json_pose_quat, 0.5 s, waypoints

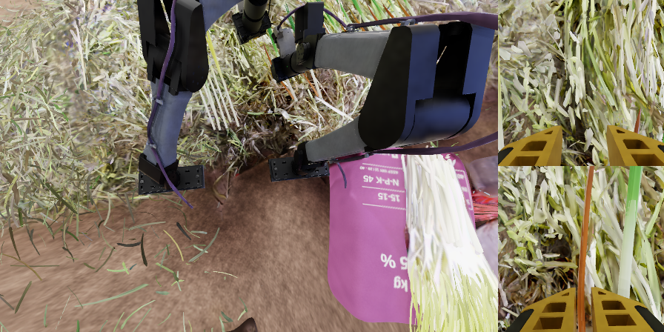R 341 -172 166, 53 20 -83, 33 -94 -2, 7. L 447 -80 201, 41 2 -91, 31 -95 11, 29. Camera -83 -2 655, 19 -7 -98, -10 -99 5
{"right": {"position": [0.341, -0.172, 0.166], "rotation": [0.059, -0.943, -0.156, -0.289], "gripper": 0.007}, "left": {"position": [0.447, -0.080, 0.201], "rotation": [0.023, 0.964, 0.164, 0.208], "gripper": 0.029}}

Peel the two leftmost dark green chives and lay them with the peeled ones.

{"right": {"position": [0.307, -0.136, 0.168], "rotation": [0.062, -0.939, -0.183, -0.285], "gripper": 0.002}, "left": {"position": [0.461, -0.117, 0.208], "rotation": [0.052, 0.962, 0.133, 0.231], "gripper": 0.030}}
